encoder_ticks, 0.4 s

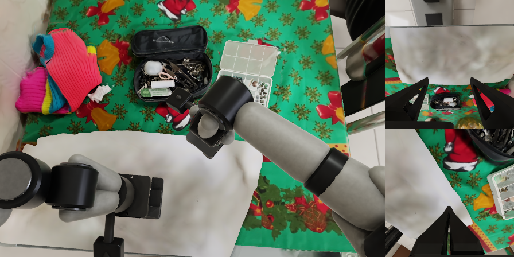R joints -48 6 -57 -76 47 78 -4, 453 45 72, 4 13 -99, 81 -58 -4, 0. L joints -20 79 -26 -141 -34 -47 -79, 307 183 148, 4 1 -100, 1 100 1, 89. Camera 260 28 722, 31 8 -95, 7 -100 -6
1503,2113,1399,1188,2580,2935,2006,0,1824,2948,1757,449,1665,1512,1148,89

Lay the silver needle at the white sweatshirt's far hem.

1451,2031,1284,1260,2509,2845,1896,0,1824,2948,1757,449,1665,1512,1148,89
